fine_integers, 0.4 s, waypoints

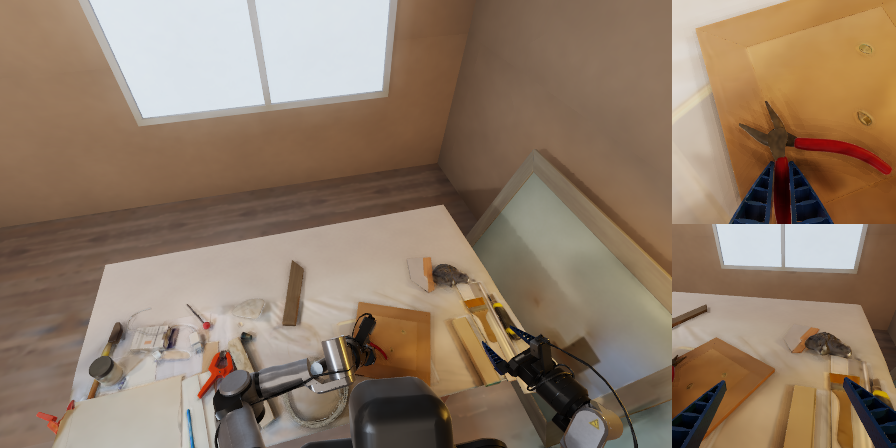R 343 -418 215, 90 36 -26, 37 -93 1, 101. L 425 -43 38, 51 -34 -79, -56 -83 0, 12. Camera -73 72 1172, 69 -4 -72, -8 -100 -2
34272,-41800,21543,-22820,-4493,-17614,10100,42537,-4270,3822,26851,-8186,9189,1151

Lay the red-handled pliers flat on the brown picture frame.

34272,-41800,21542,-22820,-4493,-17614,10100,42518,-4331,2304,26834,-8174,9183,0
